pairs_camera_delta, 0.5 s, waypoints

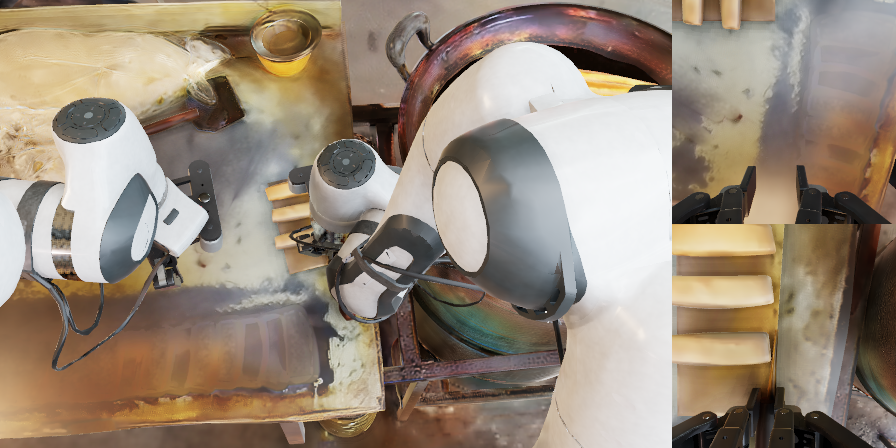R -1 46 1042, -4 33 94, 97 -20 11, 17. L -241 64 895, 0 47 88, 25 85 -46, 38. Camera 970, 0 -47 -88

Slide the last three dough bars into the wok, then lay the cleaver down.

R: position x=+1 y=-6 z=-10 rotation rx=+0.8 ry=-0.8 rz=-1.1 grip=-17 | L: position x=+0 y=+0 z=+0 grip=-1
